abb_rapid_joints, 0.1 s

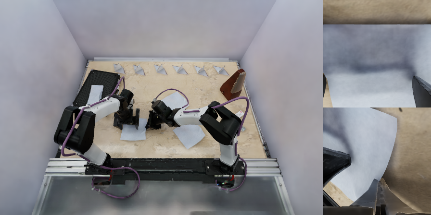R joints 53 114 62 4 -16 57, 215 108 15, 14 67 -73, 9 -74 -66, 0. L joints -19 94 52 -44 3 -19, 221 209 16, 3 -6 -100, 0 -100 6, 87. Camera -106 21 856, 48 0 -88, 0 -100 0
T_ROB_R: MoveAbsJ [53.1,114.0,61.5,4.1,-16.4,57.3], vmax, fine, tool0;
T_ROB_R: g_MoveTo 0.0;
T_ROB_L: MoveAbsJ [-19.0,93.8,51.6,-44.3,2.7,-19.3], vmax, fine, tool0;
T_ROB_L: g_MoveTo 86.6;

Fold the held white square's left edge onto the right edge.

T_ROB_R: MoveAbsJ [53.0,114.8,61.4,2.5,-15.1,56.8], vmax, fine, tool0;
T_ROB_L: MoveAbsJ [-18.1,93.5,51.9,-42.9,11.0,-19.4], vmax, fine, tool0;
